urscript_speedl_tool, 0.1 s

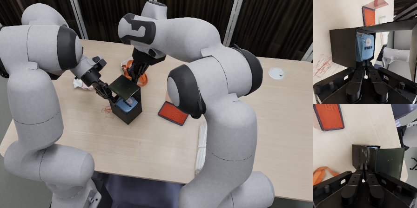R -97 937 706, -29 89 -35, -57 -45 -69, 1. L -192 1001 649, 66 53 -54, 41 -85 -34, 2. Camera 1106, -1 85 53, 100 1 0

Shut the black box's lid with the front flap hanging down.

speedl(in_tool([0.001, 0.110, 0.052, 0.38, 0.04, -0.01]), a=5) # right
rq_move(255) # right
speedl(in_tool([0.000, -0.019, -0.105, 0.00, 0.00, 0.00]), a=5) # left
rq_move(254) # left
